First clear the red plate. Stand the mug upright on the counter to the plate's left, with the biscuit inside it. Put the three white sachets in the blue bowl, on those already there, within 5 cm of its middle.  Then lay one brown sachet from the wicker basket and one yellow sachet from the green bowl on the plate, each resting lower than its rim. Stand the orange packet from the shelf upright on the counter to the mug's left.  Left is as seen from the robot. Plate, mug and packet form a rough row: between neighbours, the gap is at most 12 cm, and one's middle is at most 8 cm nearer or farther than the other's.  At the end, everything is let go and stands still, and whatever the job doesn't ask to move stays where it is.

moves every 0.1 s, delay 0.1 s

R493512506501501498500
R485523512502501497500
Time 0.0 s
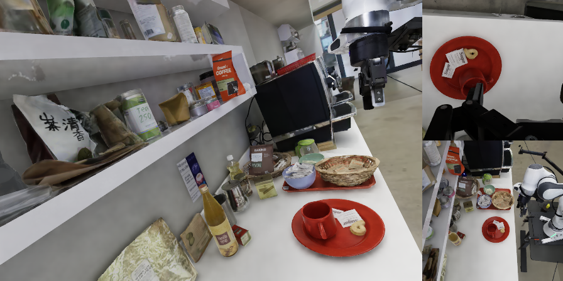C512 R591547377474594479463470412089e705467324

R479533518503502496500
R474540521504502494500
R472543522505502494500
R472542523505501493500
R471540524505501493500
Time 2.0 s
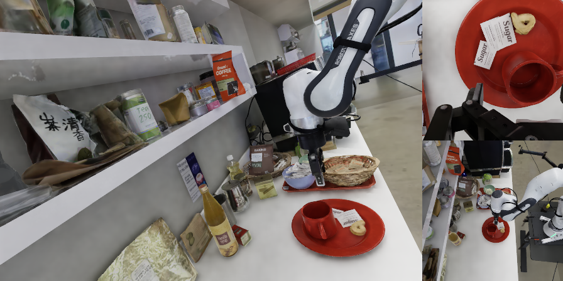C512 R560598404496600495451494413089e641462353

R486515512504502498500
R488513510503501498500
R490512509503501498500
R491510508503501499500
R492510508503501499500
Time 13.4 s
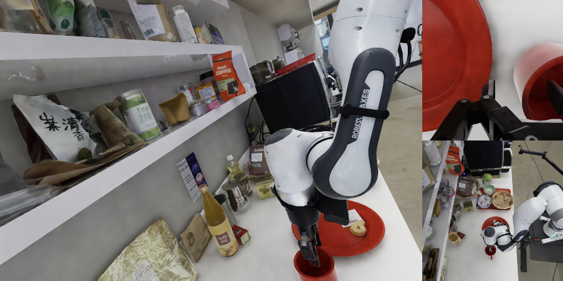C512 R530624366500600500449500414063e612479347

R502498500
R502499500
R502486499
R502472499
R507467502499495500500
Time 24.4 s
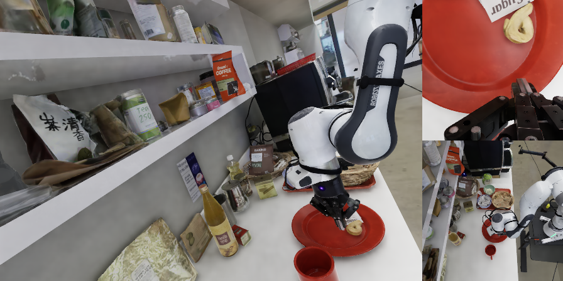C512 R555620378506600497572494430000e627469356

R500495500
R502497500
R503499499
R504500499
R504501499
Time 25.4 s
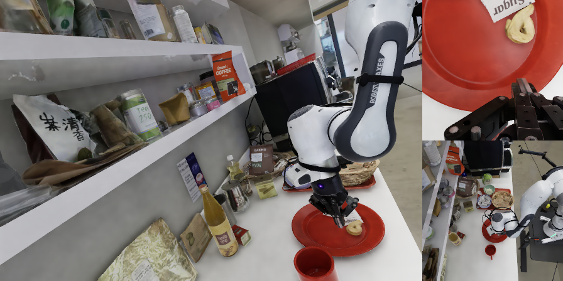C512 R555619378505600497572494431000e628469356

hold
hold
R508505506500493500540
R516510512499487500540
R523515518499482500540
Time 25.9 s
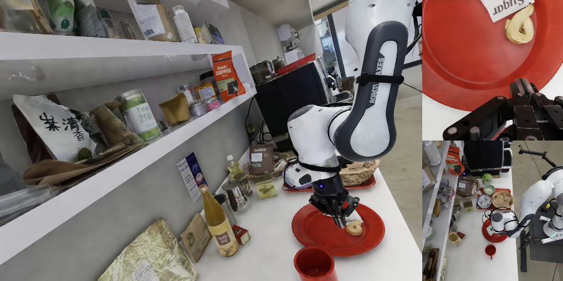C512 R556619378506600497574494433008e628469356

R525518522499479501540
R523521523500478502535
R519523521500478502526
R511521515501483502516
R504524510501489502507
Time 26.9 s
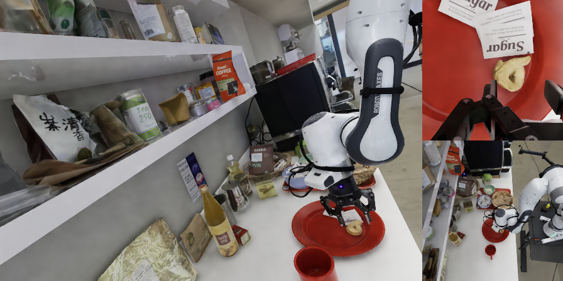C512 R569629385509600495591490459059e627471363

R492518508502498502500
R492519508502499502500
R492520508502499502500
R492519508502499502500
R491516508502499502500
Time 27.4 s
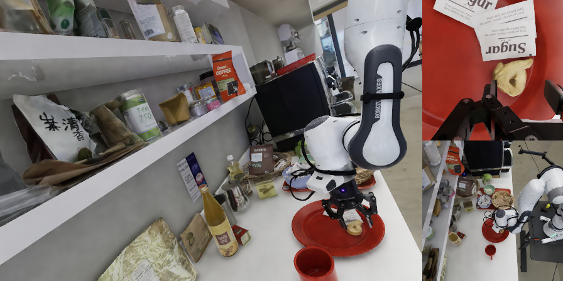C512 R570632385508600495591490459059e626473364

R491514508503499502500
R491511508503499502500
R491510508503499502500
R491510507502499502500
R491509507502499502500
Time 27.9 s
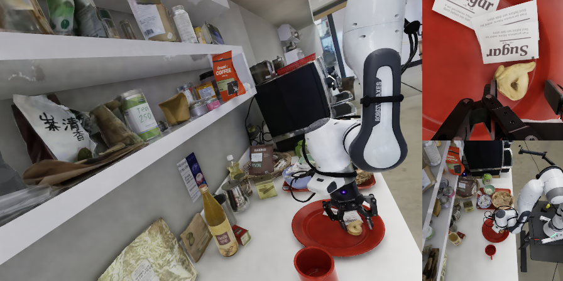C512 R570634386508600495591491460059e624474365

R493509505
R495507503
R497505501
R498502499
R500501498
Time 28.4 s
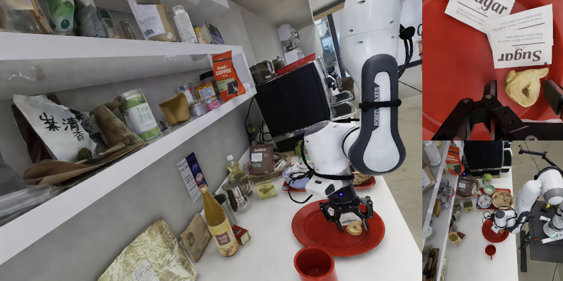C512 R567636388506600497592493461059e623476367

R501501498500501500460
R501501498500501500460
R501501499500500500460
R503500499500500499460
R504501499500500499460
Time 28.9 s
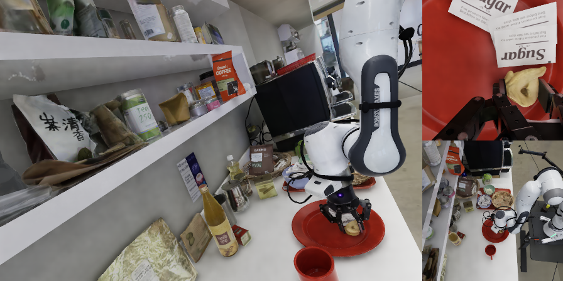C512 R566636387505600497591494460041e622476366

R504501499500500499460
R504501499500500499460
R504501499
R504501499
R504501499
R504501499
R504501499
R504501499
R504501499
R504501499
R504501499
R504501499
R504501499
R504501499
R504487498500504499490
R504473498500509499490
R501461496500513500490
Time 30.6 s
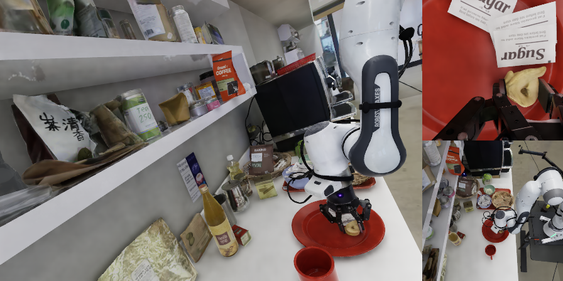C512 R566636387506600498591494458041e623476366

R498449494500516500490
R486443483500519501490
R476443473501522501490
R470452466501521501490
R466463463500520501490
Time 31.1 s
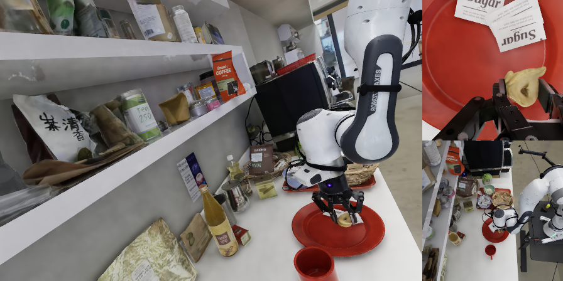C512 R561624385504600499580496440041e627471360

R465471466499518501490
R464477469499518500490
R463479471499517500490
R461480471499517500490
R460484470499517500490
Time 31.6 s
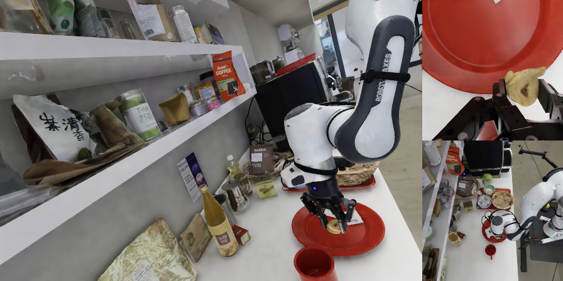C512 R548616373502600500565499424041e627469353

R459487470498518500490
R461490472498517500490
R470492480498513499490
R475496484498511499490
R479499487498510499490
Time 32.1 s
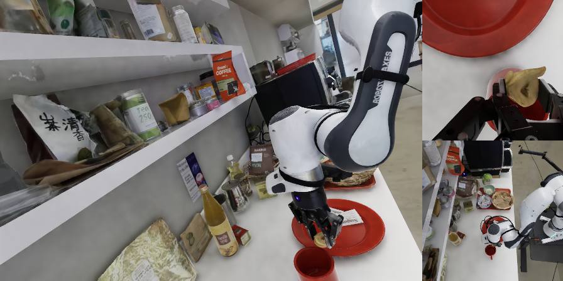C512 R534613362500600501549501413041e622471350

R481500488498509499490
R483500489498508499490
R485499490498507499490
R487498491499506499490
R488497492499505499490
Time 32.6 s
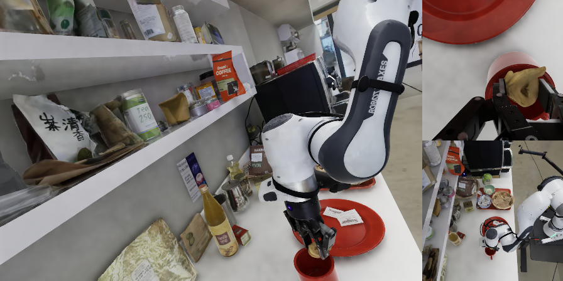C512 R528615359499600501541501409041e618474349

R489496493499504499490
R490496493498504498490
R491496494498504498490
R493495496498503498490
R495494497498502499490
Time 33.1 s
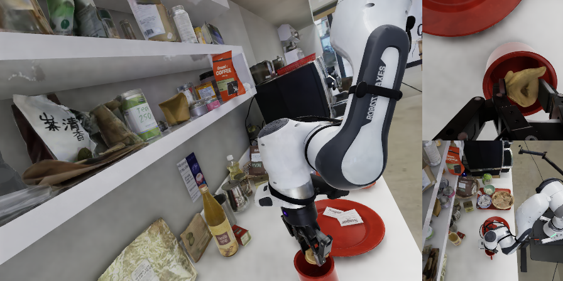C512 R525616357499600501538502407041e615475348

R497494498
R499493498
R499493498
R499493498
R499493498
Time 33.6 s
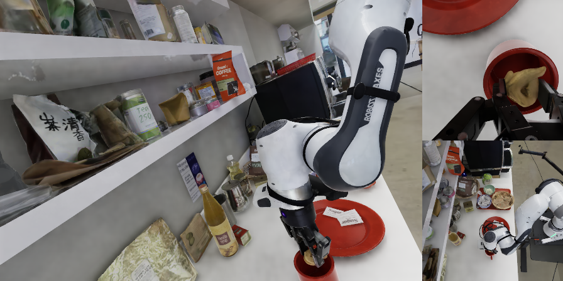C512 R524616357499600501537501407041e615476348

R500494498
R501496499
R502497499
R502498500
R502498500
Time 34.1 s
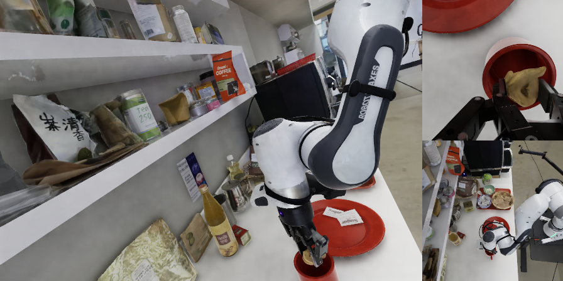C512 R524615356500600500536500407041e615476348

R502498500
R502498500
R502499500
R502500500
R502500500
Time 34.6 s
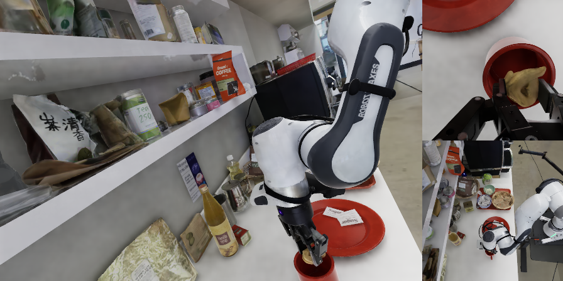C512 R524614356500600500537500407041e615476348

R503501500
R502501500
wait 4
R499509500
R499517500
R499523499
R496526500
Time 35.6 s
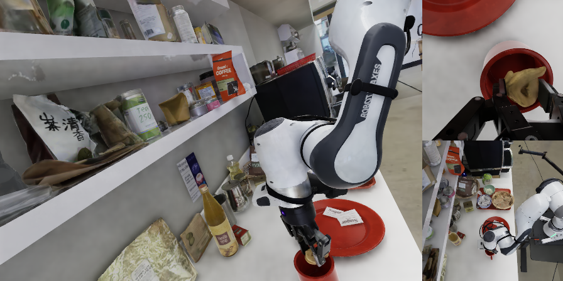C512 R525615356501600499537499407041e615476348

R494527500
R493525500
R492522500
R491519500
R491518500
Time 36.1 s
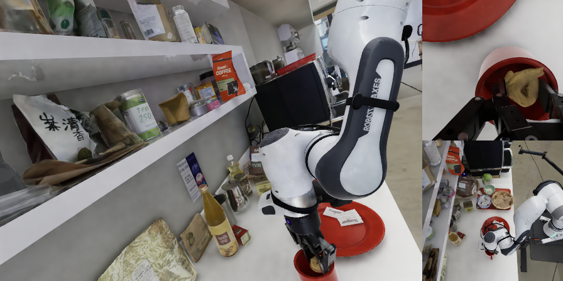C512 R527621356502600499537498407041e613478348

R491518501
R490516501
R490514501
R490511500
R490509500
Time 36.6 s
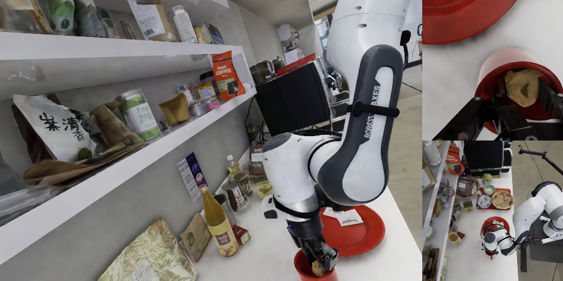C512 R527624356501600499537498407041e611480349

R489508500
R490508501
R492506501
R495504502
R498502502
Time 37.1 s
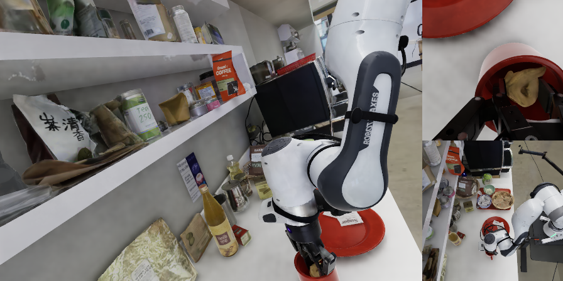C512 R525626355500600499537499407041e609481348

hold
R501498501
R502498500
R502498500
R502498499
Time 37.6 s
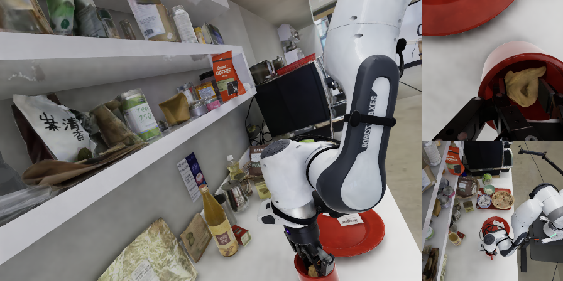C512 R524627356500600500537500407041e609482349

R502498499
R502498499
R502498499
R502498499
R502498499
R502498499
R502498499
R502498499
R502499499
R503499499
R503500499
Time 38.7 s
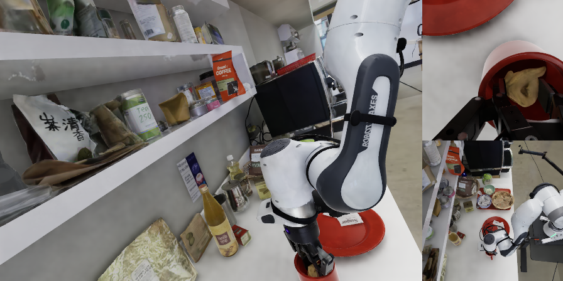C512 R524626356500600500537500407041e609482349

hold
hold
hold
hold
hold
R499500501500501500514
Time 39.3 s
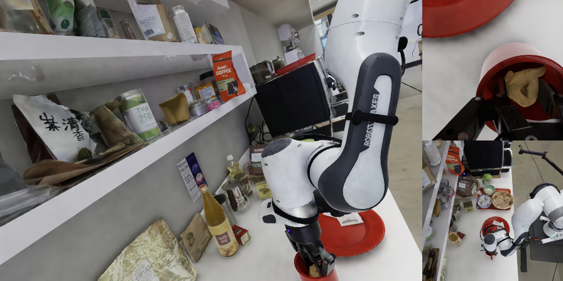C512 R525626356500600500537500407041e609481348

R499500501500501500509
R499500501500500500509
hold
hold
hold
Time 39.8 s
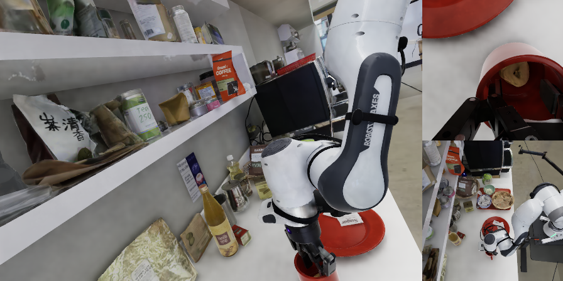C512 R524626356500600500536500407049e609481348

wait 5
R499489500
R499478500
R500468500
R502462500
R513464507500503498500
R523468515500506499500
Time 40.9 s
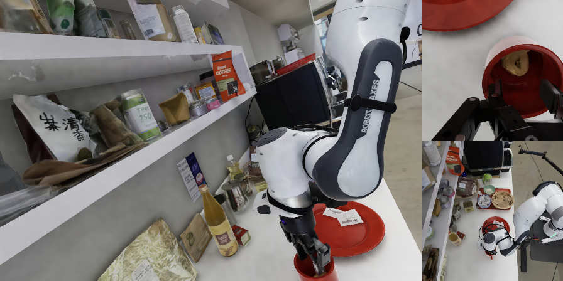C512 R523619357499600501536501407049e613478348

R534480523500509499500
R542490529500512499500
R546497531499514499500
R536500523499512500500
R533504522499512502500
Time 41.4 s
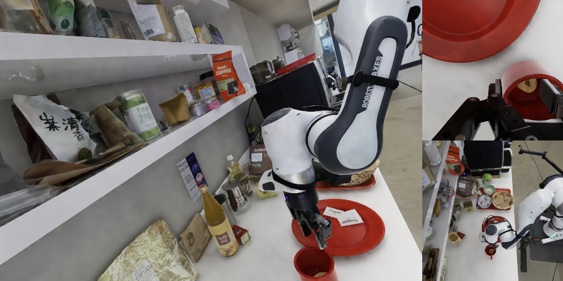C512 R533612367500600502527502404049e621472349

R532506522499512502500
R535509525499514503500
R528507520499511502500
R528508521500512503500
R528509522500512503500
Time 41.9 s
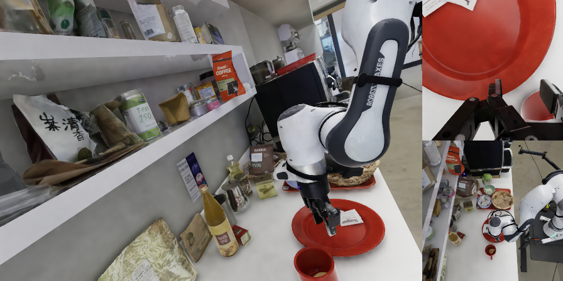C512 R545616378500600503514503401049e625470352

R531512525500514503500
R526510520499511502500
R527510522499512502500
R527511523500513503500
R529512526500513503500
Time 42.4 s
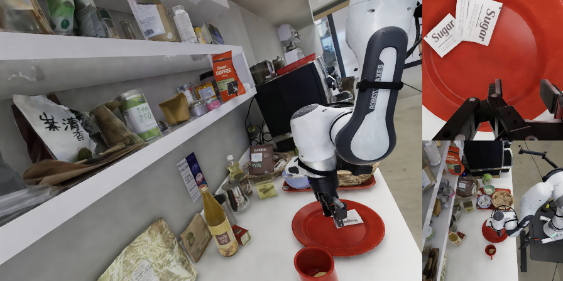C512 R555620386500600503502503400049e626469354

R525511522500511503500
R522511520500511503500
R518510517500509502500
R515510515500509502500
R513509513500508502500
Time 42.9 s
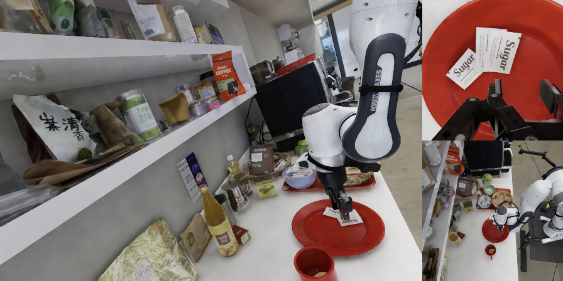C512 R564623394499600504491504400049e627469357

R510509512500507502500
R508509510500506502500
R506508509500505502500
R506508508500505502500
R506508508500505502500
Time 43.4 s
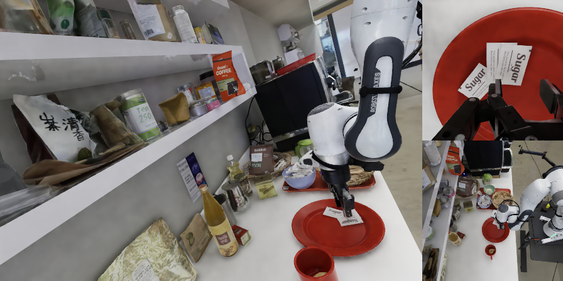C512 R568625397499600504485504401049e628470358

R506508509500505501500
R504507508500504501500
R502506506500503501500
R500505504
R499505503
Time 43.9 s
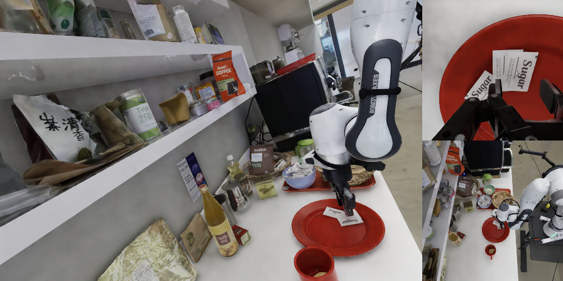C512 R571626399499600504483504402049e627470359

R499505503
R499505503
R499504502
R499503502
R499501501
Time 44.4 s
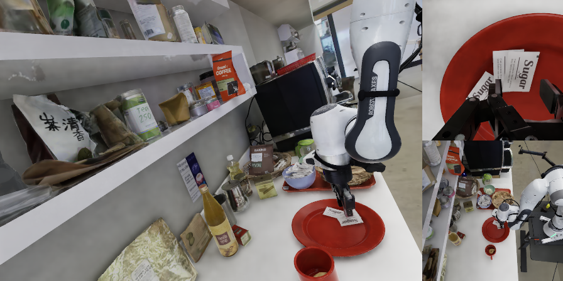C512 R570627399498600504480504402049e627471360

hold
hold
hold
hold
hold
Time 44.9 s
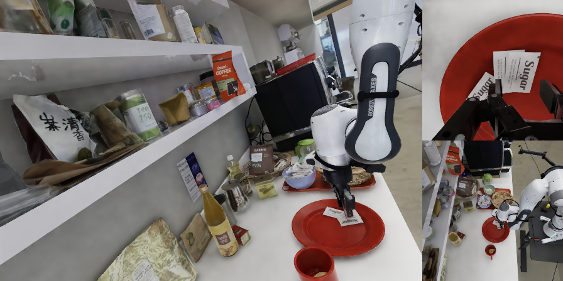C512 R570627400498600504481504402049e626471360

R499505501501501500529
R499511501500502500529
R500516501500502500526
R499519501500502500516
R499518501500502500506
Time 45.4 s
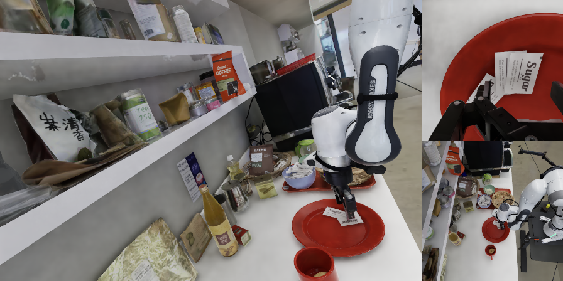C512 R571630400498600505480504402079e625472361

R498514500
R497512500
R497511500500502500500
R497511499
R497512499
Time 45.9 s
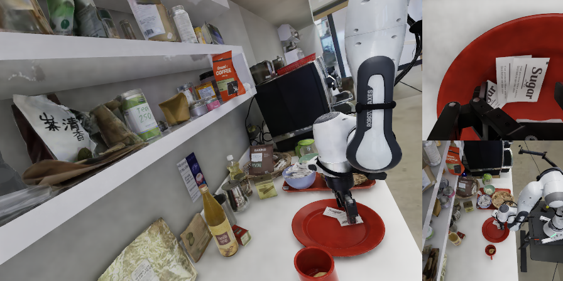C512 R571633401498600505479505402078e622475362

R498510499
R497508498
R497505498
R497503498
R497502497
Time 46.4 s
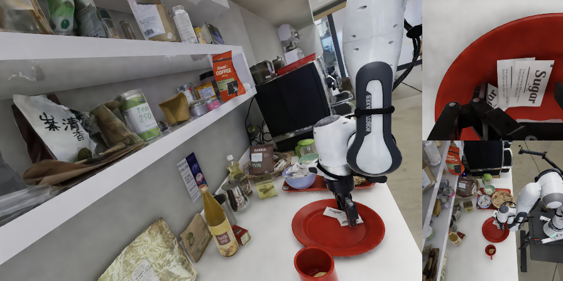C512 R571636401498600505479505402078e620476363

R498502497
R498502497
R499502498
hold
hold
hold
